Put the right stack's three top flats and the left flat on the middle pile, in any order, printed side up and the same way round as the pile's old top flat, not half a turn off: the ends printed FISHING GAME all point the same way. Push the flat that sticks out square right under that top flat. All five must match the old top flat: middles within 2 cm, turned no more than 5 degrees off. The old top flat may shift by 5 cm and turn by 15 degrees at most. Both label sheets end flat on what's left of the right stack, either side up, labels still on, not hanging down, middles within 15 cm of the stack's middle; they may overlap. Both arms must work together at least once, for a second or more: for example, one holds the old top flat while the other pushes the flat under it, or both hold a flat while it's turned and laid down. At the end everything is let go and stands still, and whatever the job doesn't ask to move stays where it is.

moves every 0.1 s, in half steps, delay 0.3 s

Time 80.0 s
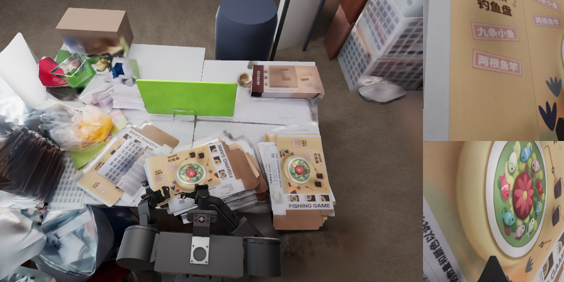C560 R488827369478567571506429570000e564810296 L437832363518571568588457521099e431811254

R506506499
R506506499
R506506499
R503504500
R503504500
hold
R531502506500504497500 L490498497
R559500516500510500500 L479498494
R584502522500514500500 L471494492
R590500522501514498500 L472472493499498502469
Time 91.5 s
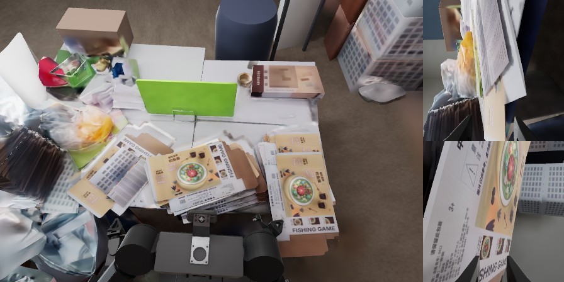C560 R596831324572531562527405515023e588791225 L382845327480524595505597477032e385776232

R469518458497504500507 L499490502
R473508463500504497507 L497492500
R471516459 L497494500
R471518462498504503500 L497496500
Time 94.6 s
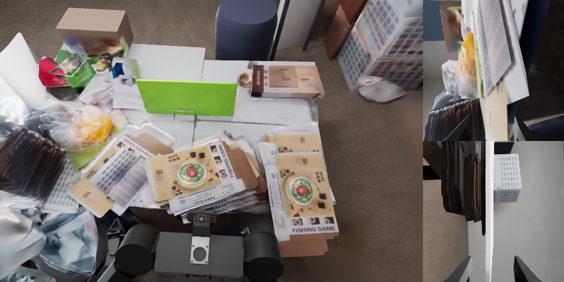C560 R585844311580499559501400496033e568800225 L382843327480524595505597477032e385776232

R530492516
R530492516
R534490519
R535490520
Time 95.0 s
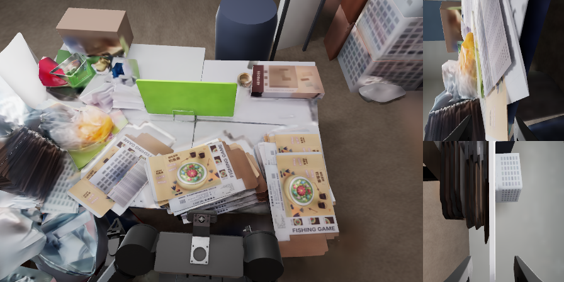C560 R587844314581499559502400496033e569801227 L382843327480524595505597477032e385776232

R532492520
R529490518
R525492514
R523490510
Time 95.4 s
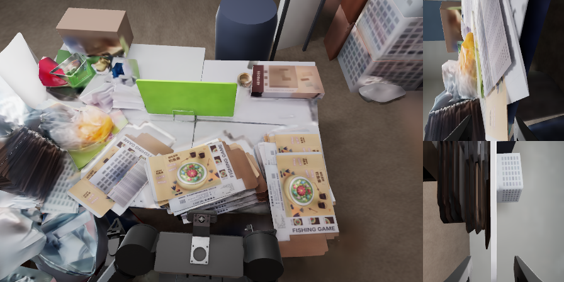C560 R590844315581499559502400496033e571801228 L382843327480524595505597477032e385776232

R521490509502502497467
R520490510502502497467
R520490510502500497481
R519490512
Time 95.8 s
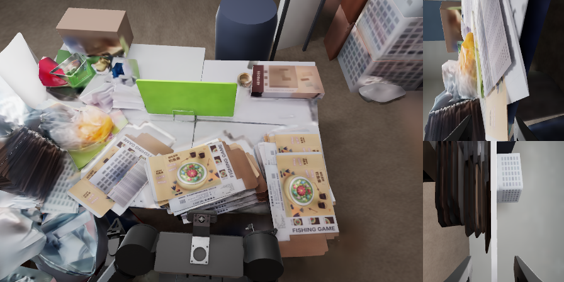C560 R590844316581499559502400496026e571801229 L382843327480524595505597477032e385776232

R517492508
R509494505
R503498502
hold
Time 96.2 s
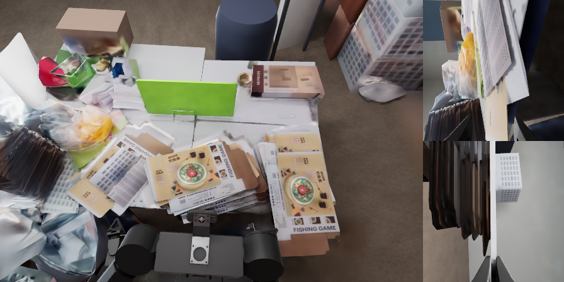C560 R592844317581498559501400496004e572801229 L382843327480524595505597477032e385776232

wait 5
R504480501
R510462500
R513426500501500498497
R511404496
R503386500503498500497
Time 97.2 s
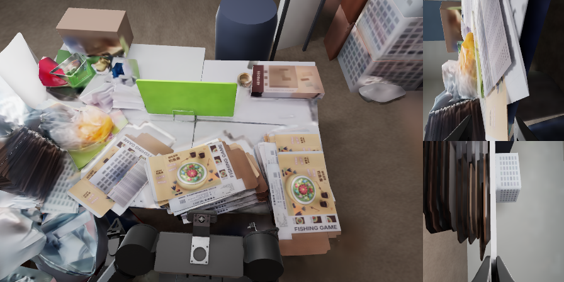C560 R594843318581498559500400497004e574801229 L382843327480524595505597477032e385776232

R493380505503494500497
R475410519506482499497
R463444527507470501497
R456480534502462501497
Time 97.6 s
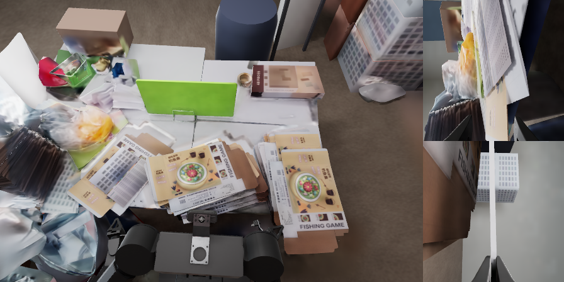C560 R596828318581500559499400502004e579795223 L382843327480524595505597477032e385776232

R449490533500460503497
R448494531500460503497
R448494531500460503497
R449494533500460500497
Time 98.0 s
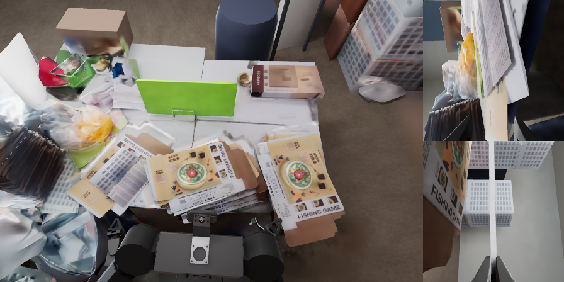C560 R592819323569498572498400499004e585791221 L382843327480524595505597477032e385776232

R450492535502460501497
R449492539503460502497
R452496536502460501497
R452500536500460500497
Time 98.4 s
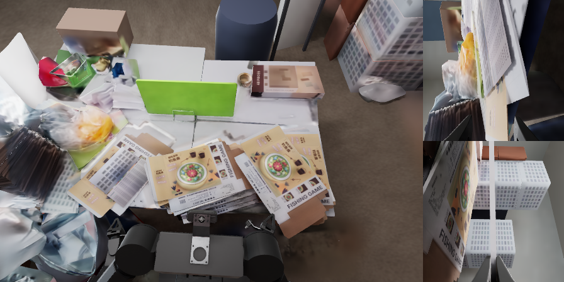C560 R582819331543499590499400500004e594788225 L382843327480524595505597477032e385776232

R453502534500462500497
R453500534500462500497
R453500534500460500497
R453502534500460500497
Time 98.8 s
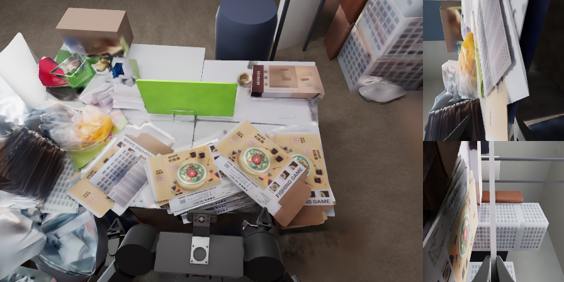C560 R573818338516499599499400499004e602786233 L382843327480524595505597477032e385776232

R454504536500462500497
R453504534500462503497
R453504531502462501497
R454506533500462500497
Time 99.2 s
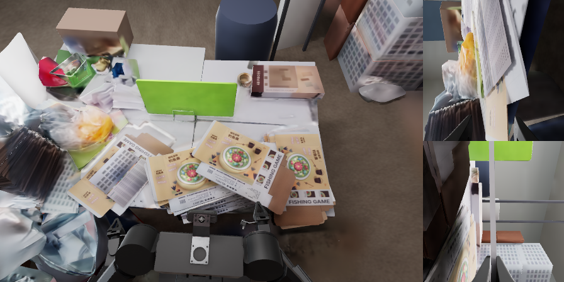C560 R565818345490499600499400499004e609784241 L382843327480524595505597477032e385776232

R456508534500462500497
R456506534500462500497
R456508534500462500497
R472506519500478500497
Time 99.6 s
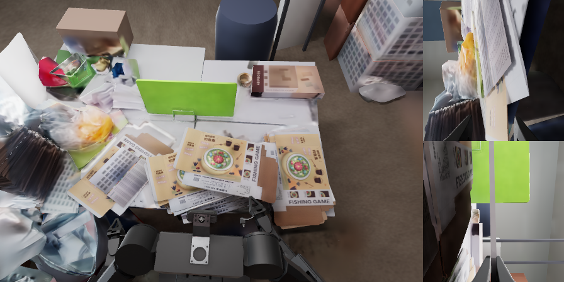C560 R555819353459499591500400499004e613785254 L382843327480524595505597477032e385776232

R476506517499484502497
R470508515499478502497
R466504521500476500497
R479500517500488503497
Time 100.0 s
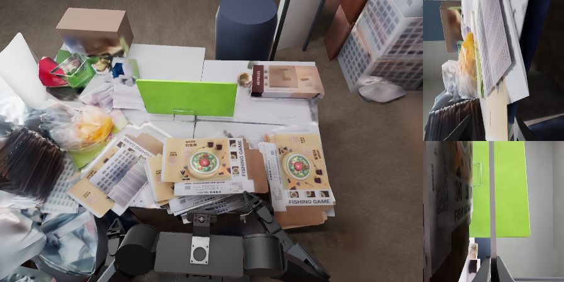C560 R548820358440499580500400499004e614785265 L382843327480524595505597477032e385776232

R480502510500490503497
R475508503498486503497
R474504507498488503497
R476500512500490503497
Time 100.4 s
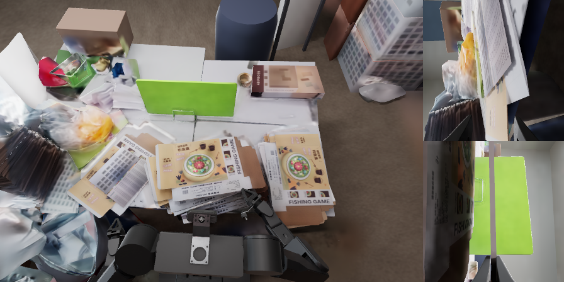C560 R545820362431500572499400498004e614785270 L382843327480524595505597477032e385776232

R473500509501488506497
R469502507499488504497
R469502507499492504497
R473500502501494506497
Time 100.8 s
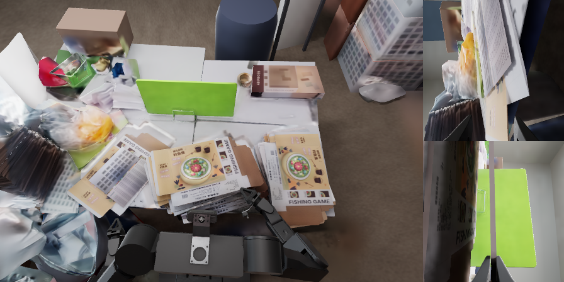C560 R544821364425501566498400499004e614785274 L382843327480524595505597477032e385776232

R476502499499498507497
R477502497498498506497
R478500496
R478498496
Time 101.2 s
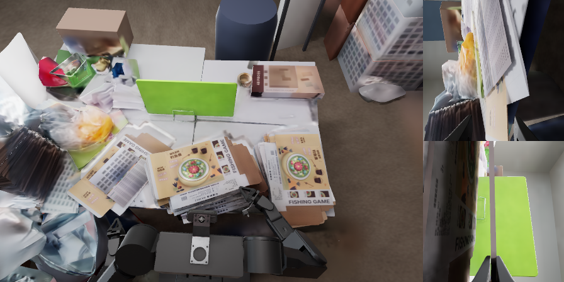C560 R543821365422501562498400499004e613785276 L382843327480524595505597477032e385776232

R480496497
R481496498
R487496497
R493496499
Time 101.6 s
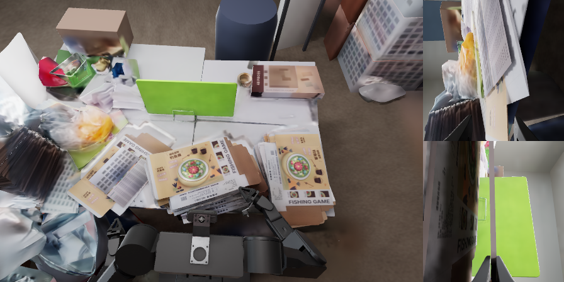C560 R542822365422501562498400500004e613786277 L382843327480524595505597477032e385776232

R496496499
R496496499
R497498500
hold
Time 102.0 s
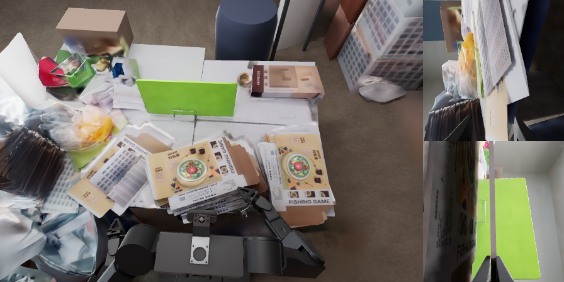C560 R540822365421500562500400500004e612787277 L382843327480524595505597477032e385776232

hold
hold
hold
R502514497500502497497
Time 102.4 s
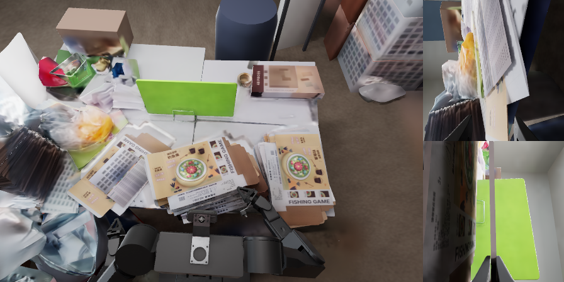C560 R540821365421500562500400500004e612787277 L382843327480524595505597477032e385776232

R505526494497504495497
R509540489493504492497
R510548485492502491497
R507536488485502483522
R502518491477502474522
R496494489479496471531
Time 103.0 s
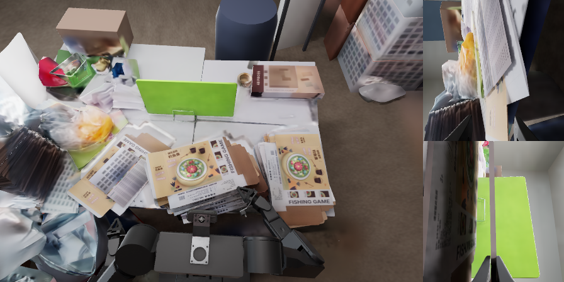C560 R540823365422501563499400500004e612787277 L382843327480524595505597477032e385776232

R505486494483494469516
R506492502483496469514
R504500498482496471507
R502504497482496471510
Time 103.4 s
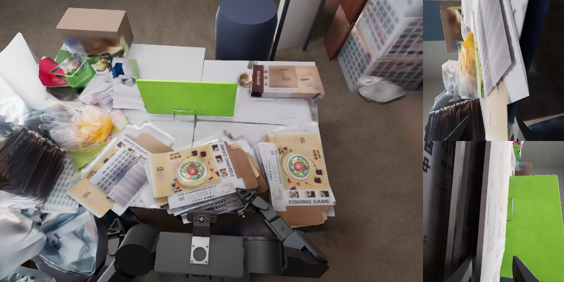C560 R539827364425522563485403517034e615784278 L382843327480524595505597477032e385776232

R506506499482498471507
R528500484491498483500
R553498465499498492500
R577510451496502492500
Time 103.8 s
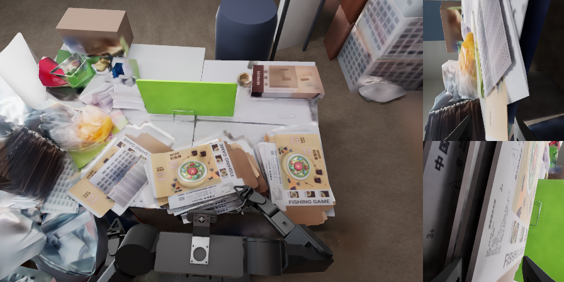C560 R538828364430542557469409528047e618779282 L382843327480524595505597477032e385776232

R578514449493504492500
R567484466495506493500
R562460480497508495500
R565468510497520498492
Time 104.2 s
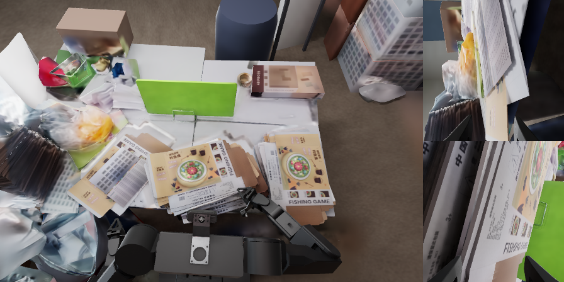C560 R544826359432548555463412530050e623772280 L382843327480524595505597477032e385776232

R574496532493532499492
R576516542490538500487
R582526544488540499493
R559524526491524498500
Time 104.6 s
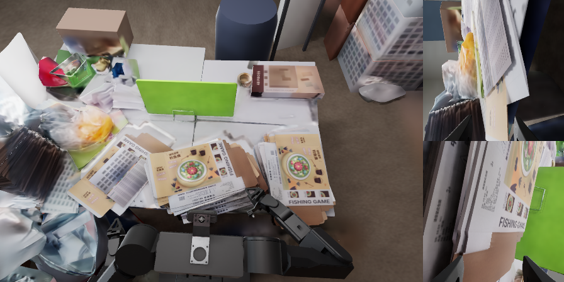C560 R553819359436547561469412535044e628764275 L382843327480524595505597477032e385776232

R553524526492524501493
R566524536489534501493
R556520529494526498500
R555518530493526499493
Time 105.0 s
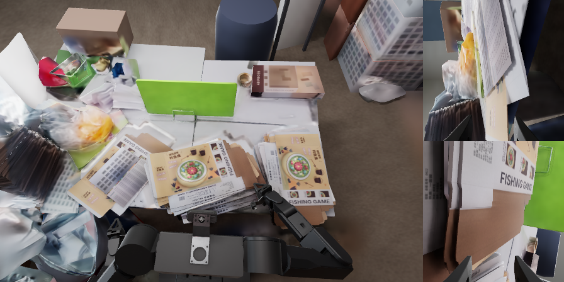C560 R562819366448548570478413543034e628764275 L382843327480524595505597477032e385776232

R565518540490534503493
R554512535494526501500
R558512533496526499492
R567518537492534501492
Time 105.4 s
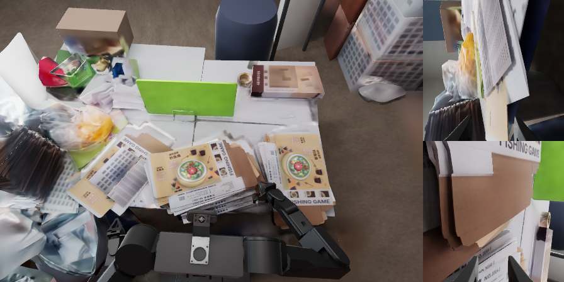C560 R570822371459551576489415551023e627767274 L382843327480524595505597477032e385776232

R555516533494526501500
R557514534494524501500
R570522537490532503500
R561518535494528501500
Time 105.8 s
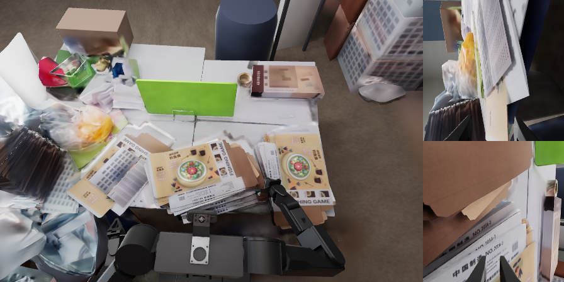C560 R579822380475552581504417555011e624771276 L382843327480524595505597477032e385776232

R560518534494526501490
R569524536490532503490
R563520534493528502500
R563520534493526502500
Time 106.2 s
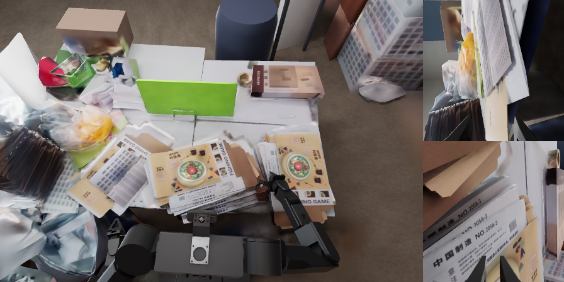C560 R588824387487554583515418556006e622774279 L382843327480524595505597477032e385776232

R573530534490532503500
R567526535490530503500
R565528533492528504500
R567530532490528503500
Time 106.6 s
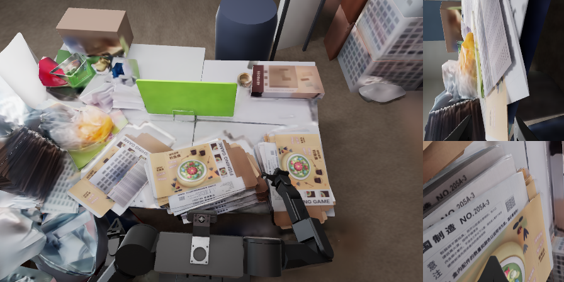C560 R596826395500557582528421555000e619778284 L382843327480524595505597477032e385776232

R568532530490528503500
R549524515493518502500
R545524507494516501500
R543526506492516501500
